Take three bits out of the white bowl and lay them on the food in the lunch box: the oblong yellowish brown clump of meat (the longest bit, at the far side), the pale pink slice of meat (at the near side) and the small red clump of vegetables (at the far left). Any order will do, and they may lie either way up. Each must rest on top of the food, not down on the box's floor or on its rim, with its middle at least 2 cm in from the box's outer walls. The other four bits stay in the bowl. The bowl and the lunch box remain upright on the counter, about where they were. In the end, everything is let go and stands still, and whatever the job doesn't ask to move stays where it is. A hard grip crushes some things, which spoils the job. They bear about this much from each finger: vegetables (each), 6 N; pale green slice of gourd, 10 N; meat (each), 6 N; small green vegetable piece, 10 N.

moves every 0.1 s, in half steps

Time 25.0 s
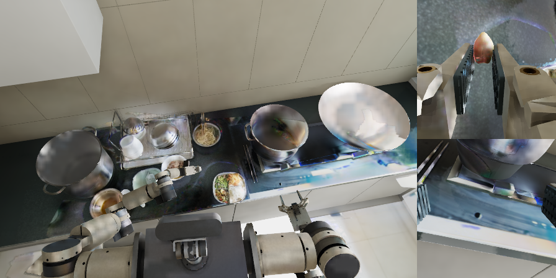C558 R588803360491533594594471519077e597769221 L478810395544577545589455490014e392773329

L532500487517532502500e502526479
L531502489517532502500e509530473
L532502485518532500500
L532502487520532501500
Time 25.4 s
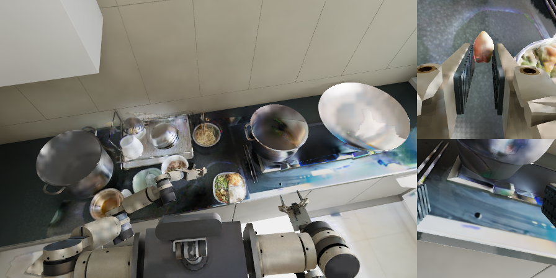C558 R588803360491533594594471519077e597769221 L486810393555571544583460461014e392777326

L532502487519530503500e507516483
L532502487517530502500e516518479
L537502485516532499500
L537502485518532500500
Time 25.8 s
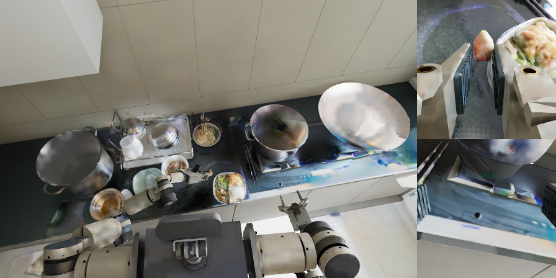C558 R588803360491533594594471519077e597769221 L494810390564566538570468436014e393778324

L537502485519532503500e513502493
L540504485519532503500e525504491
L548502482518530500500
L549516485517526502500
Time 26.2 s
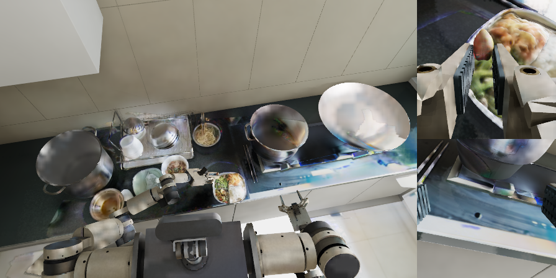C558 R588803360491533594594471519077e597769221 L503812386572562531553480418014e396778323

L553526485514524503500
L537534490506512501500e539504482
L521538499e537514472
L514532498
